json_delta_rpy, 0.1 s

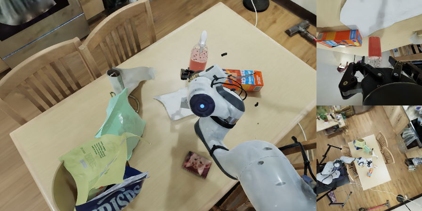R 815 -86 146, 51 -59 -62, 76 65 1, 88. Camera 499 395 918, 35 -29 -89, -64 -77 0

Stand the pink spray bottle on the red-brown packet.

{}
